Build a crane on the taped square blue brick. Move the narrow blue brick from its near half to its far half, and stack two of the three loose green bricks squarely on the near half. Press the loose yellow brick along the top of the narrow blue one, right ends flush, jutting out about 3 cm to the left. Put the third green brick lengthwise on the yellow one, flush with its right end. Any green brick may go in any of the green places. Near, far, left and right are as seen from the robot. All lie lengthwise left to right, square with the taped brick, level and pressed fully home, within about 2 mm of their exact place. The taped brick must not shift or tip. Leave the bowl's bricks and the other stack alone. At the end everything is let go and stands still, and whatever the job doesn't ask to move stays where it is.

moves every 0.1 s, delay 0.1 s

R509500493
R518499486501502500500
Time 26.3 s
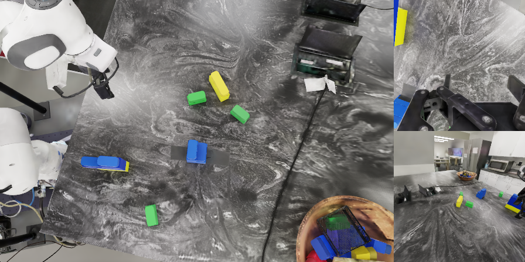C576 R432703339507599488474514596088e329625279

R537498471502504501500
R554498457502506501500
R567498447503509501500
R574499444503511502500
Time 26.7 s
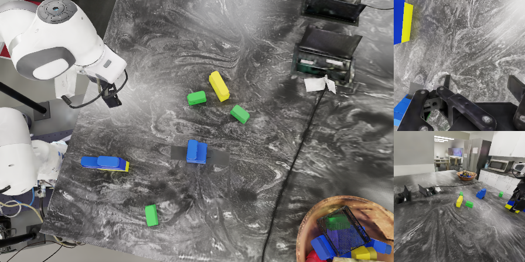C576 R441703331506599490479511597088e332624281

R577500444504512503500
R578501444504512503500
R579503445504512503500
R579505445503512503500
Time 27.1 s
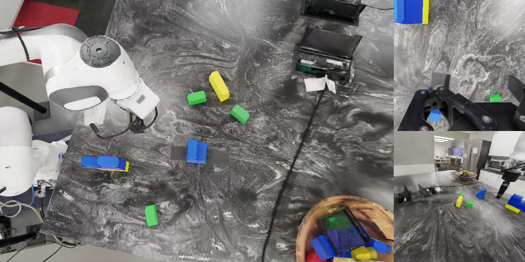C576 R459703316504600495492505599088e342619285

R577510446503511503500
R575513448502509503500
R565518456501507502500
R556522463501505502500
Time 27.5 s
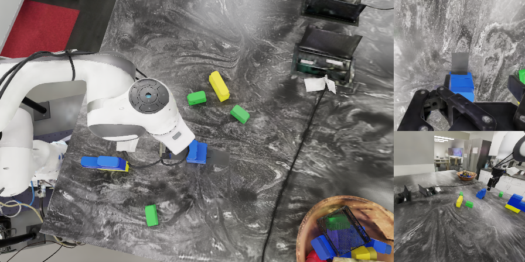C576 R482706298501600500506500600088e363616287

R540522476
R527520486
R516512494
R509504497
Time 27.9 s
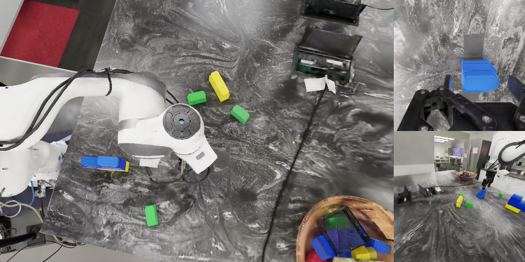C576 R492714290499600500511500599088e376616287

R505499498
R504496498
R504497498
R503497498
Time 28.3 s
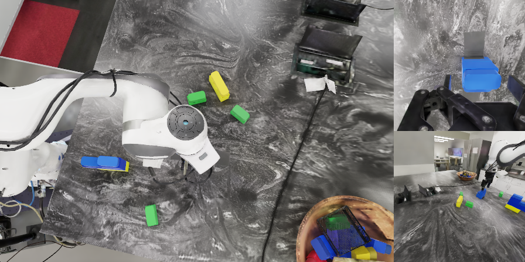C576 R494715290499600500511500599088e378616287

R502498498
R501499498
hold
hold
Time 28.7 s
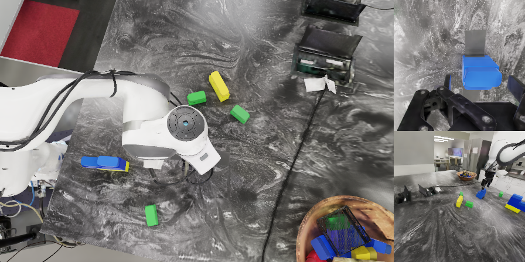C576 R494714290500600500510500600088e378616287

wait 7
R496497504
R493494507
R492497507
R490501506
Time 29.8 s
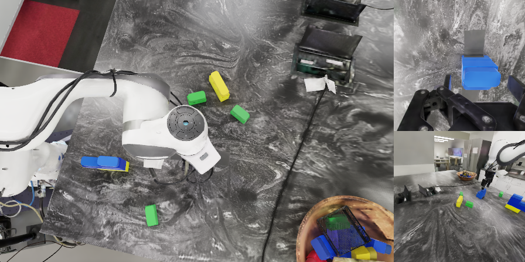C576 R494714291500600501509499600088e378616287

R493508504
R495515502
R499522502
R503528501
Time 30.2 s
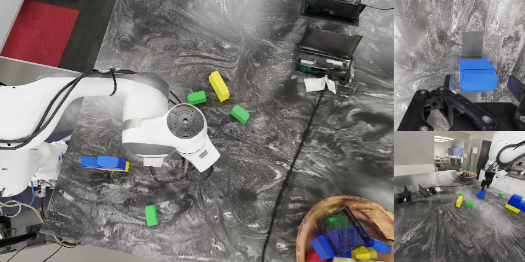C576 R494716292500600501508499600088e379616287

R505530501
R505530501
R504526501
R503521501
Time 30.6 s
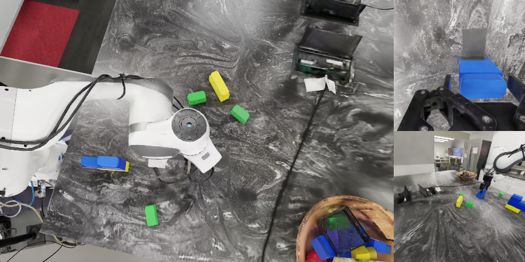C576 R495723292500600501508499600088e382617287

R501513501
R500507501
R498502501
R498501501
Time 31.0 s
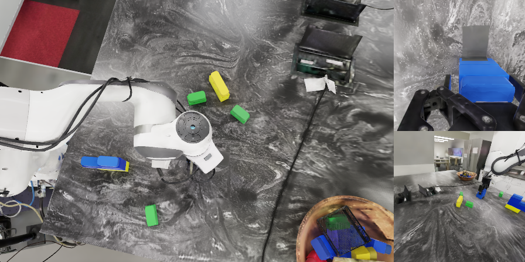C576 R497728292499600501509500600088e385618288

R498500501
R498500501
R497500501
R497501501
R497500501
R497499501
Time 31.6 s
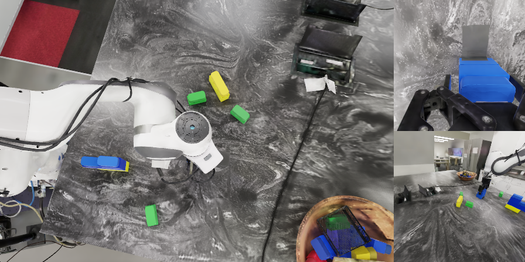C576 R497728292500600501509499600088e385618288

R498498501
R498498501
R498498501
R499498500
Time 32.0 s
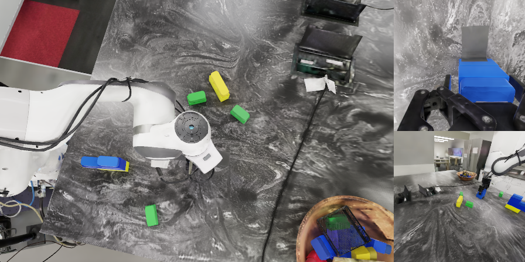C576 R496728292500600501510499600088e385617288

hold
hold
hold
hold
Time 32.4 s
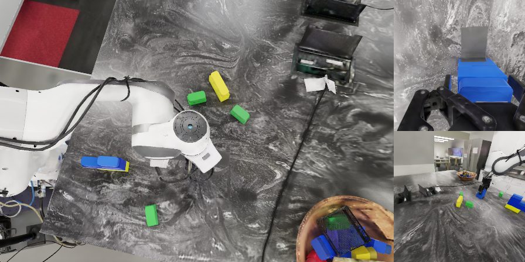C576 R496728292500600501510499600088e384617288

hold
R500501499499501500460
R500501499499501500460
R500501499499500500460
R501500499499500500469
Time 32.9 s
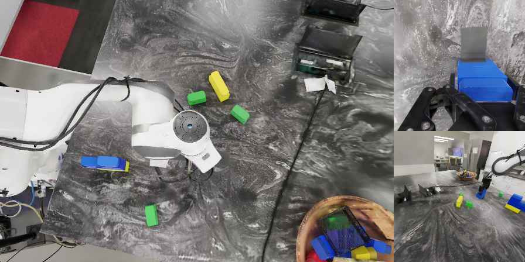C576 R496728292500600501510499599071e384617288

R501500499499500500478
R501500499499500500480
R501500498499500500480
R501500498499500500480
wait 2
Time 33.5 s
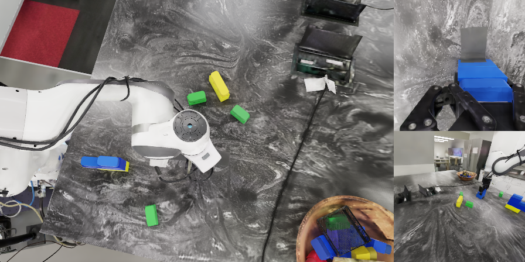C576 R496728292500600500510500599063e384617288

hold
hold
R501494499
R501488499
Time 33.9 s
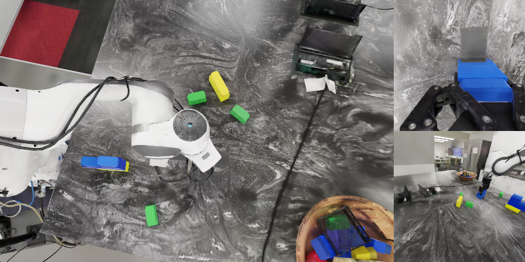C576 R496728292500600500510500599063e384617288

R500482499
R500477500
R503470500
R506467499
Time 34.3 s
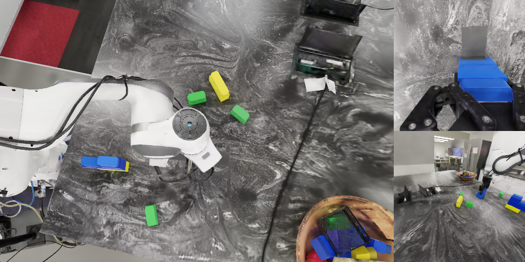C576 R496725292501600500510500599063e383617288

R513478499501499502490
R519492499
R519504500
R519513501501498503490
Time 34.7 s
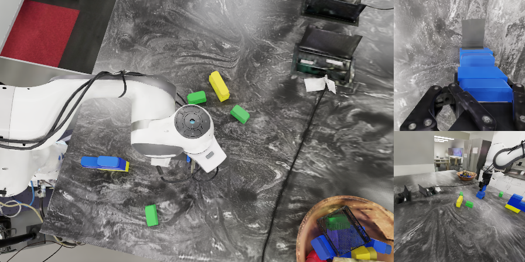C576 R500718291502600499511500599063e383617287

R514513502501498503490
R511509502501498502490
R508504502
R507501502
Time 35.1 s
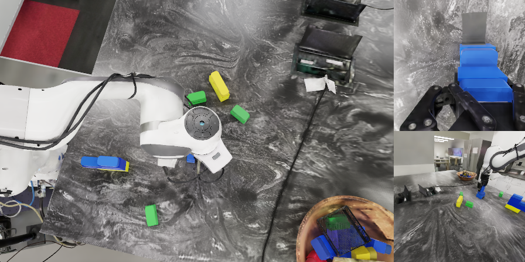C576 R502721291500600499511501599063e388618288

R506500502
R505500502
R504501502
R503501502
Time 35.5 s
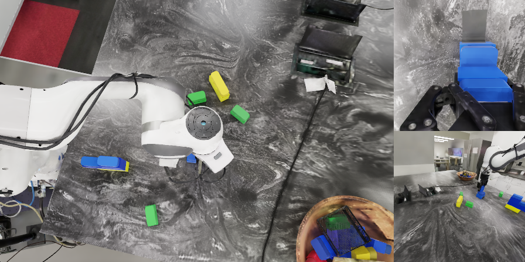C576 R503721291501600499510501599063e388618288

R501501502
R500500502
R498500502
R497499502
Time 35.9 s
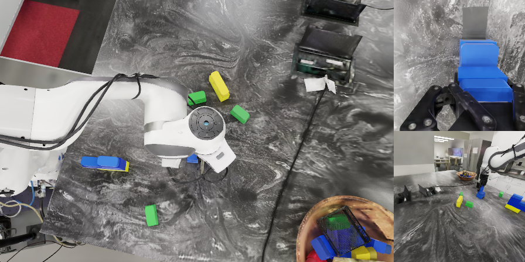C576 R505722291501600499509501600063e390619288

R497499502
R498499501
R498499500
hold
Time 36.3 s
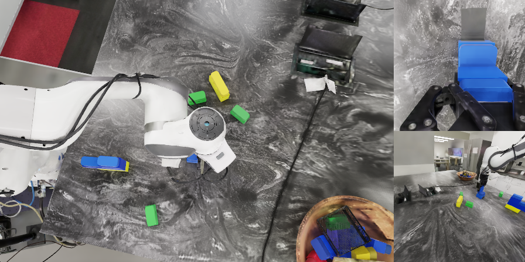C576 R504722292500600500509500600063e390619288

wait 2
R499502500
R499505501
R498508502
R499511502
R499514501
R500516501
R501517501
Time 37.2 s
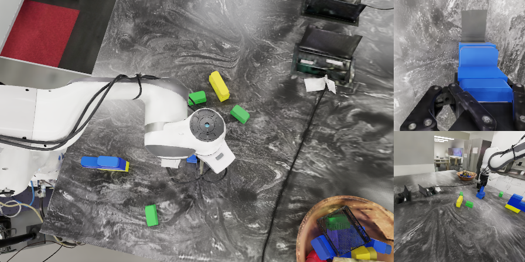C576 R503723291499600500509500600063e390619288

R502517501
R502516501
R501515501
R499515501
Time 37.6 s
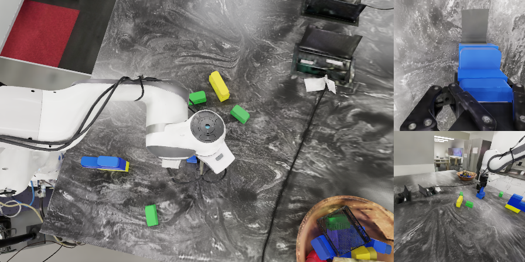C576 R503726291499600500509500600063e391619288

R499515501500500499490
R499513501
R499511501
R499510501
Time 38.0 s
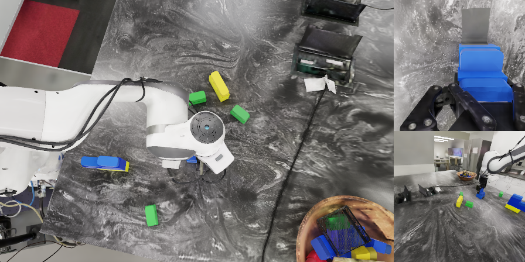C576 R503728291499600500510500600063e392619288

R499510501
R499509501
R499509501
R499509501
R499509501
R499505501500500499518
R500500500500500499518
R500500500500500499518
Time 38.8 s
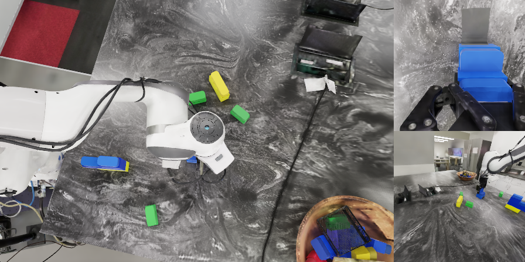C576 R503728291499600500509500600067e392619288

R501498500500500499511
R502487500
R502477500
R497461493500497498500
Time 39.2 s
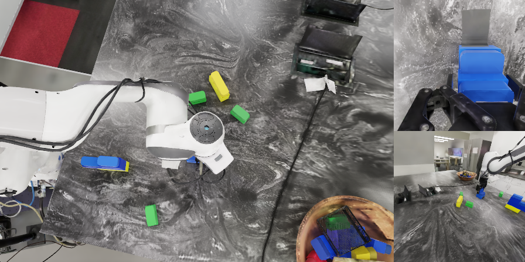C576 R503728291499600500509500600081e391619288

R490448487500494499500
R475454470500491499500
R463465456500489500500
R453489444500487500506
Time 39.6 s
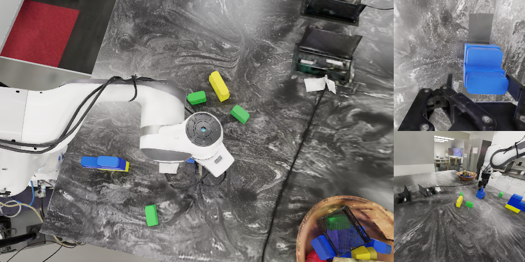C576 R501718287500600501503499600082e386618287

R445509438499486500506
R445524439499486500500
R449529443498486499500
R458526453498489498500
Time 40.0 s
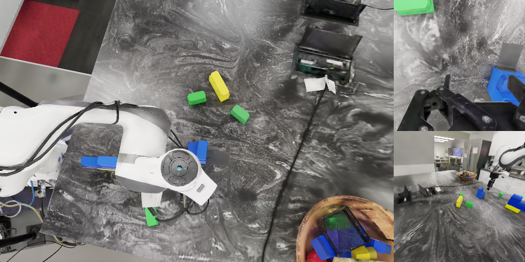C576 R488721269498600502490497599088e377616284

R466522460497491498500
R475513471497494497500
R482507478497496497500
R489500486497497498500
